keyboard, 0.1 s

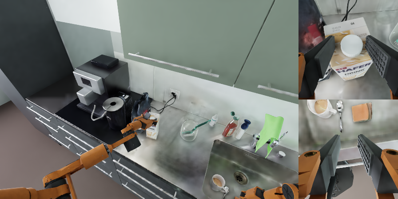R 460 816 182, 11 98 15, 79 1 -61, 27. L 16 712 619, 36 59 72, 87 7 -49, 47. Base. Camera 1098, 0 66 75, 100 0 0

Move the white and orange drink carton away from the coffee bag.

L> x44
